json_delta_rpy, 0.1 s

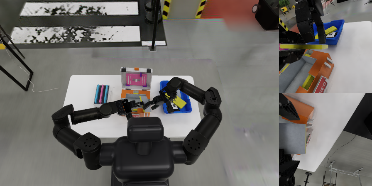R 374 -61 172, -22 66 -72, -28 66 70, 101. L 406 -29 205, 41 -62 -67, -5 71 -70, 13. Camera -129 30 1339, 49 -3 -87, -3 -100 2

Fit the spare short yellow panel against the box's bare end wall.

{"right": {"position": {"x": -0.1, "y": -0.4, "z": 0.2}}, "left": {"position": {"x": 0.1, "y": 0.9, "z": -0.1}, "grip": 0.00}}
